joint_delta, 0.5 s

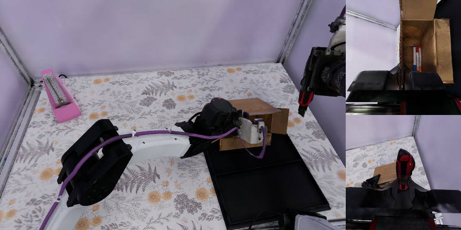R joints -15 61 72 -42 0 -1, 303 -385 313, 84 -21 -50, -24 -97 1, 35. L joints -60 132 95 17 -5 64, 367 -235 141, 54 -78 -31, -50 0 -87, 3. Camera -105 -3 718, 63 -5 -77, -9 -100 -1

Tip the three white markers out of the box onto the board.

R500500500500500500465 L500490501524478510497
